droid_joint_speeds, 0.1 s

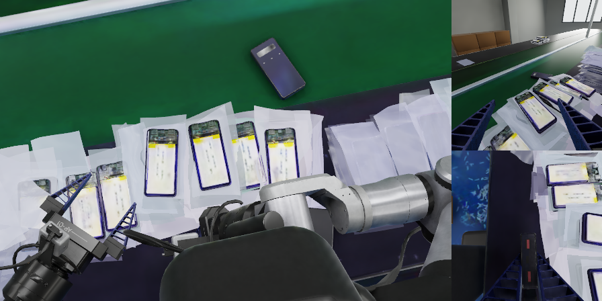R joints -41 -42 64 -136 -44 69 -88, 177 43 149, 1 59 -81, 100 -2 -1, 20. L joints 24 64 -23 -121 17 -24 73, 297 164 228, 70 -70 -11, -71 -71 0, 94. Camera 130 -8 1152, 21 -4 -98, -21 -98 0

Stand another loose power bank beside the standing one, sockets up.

[0.04, 0.04, 0.12, 0.24, 0.00, -0.15, -0.16, 0.86, 0.00, 0.00, 0.00, 0.00, 0.00, 0.00, 0.00, 0.08]
